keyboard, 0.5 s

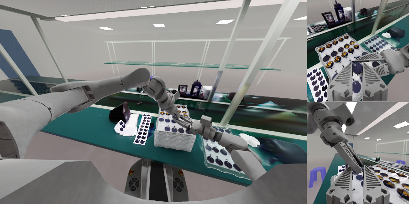R 168 418 490, -77 -1 64, 64 -1 77, 43. L 164 407 496, 47 80 38, 63 0 -78, 39. Base. Camera 658, 0 51 86, 100 0 0

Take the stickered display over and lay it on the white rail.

R> f2 x3 L> d1 s2 z15
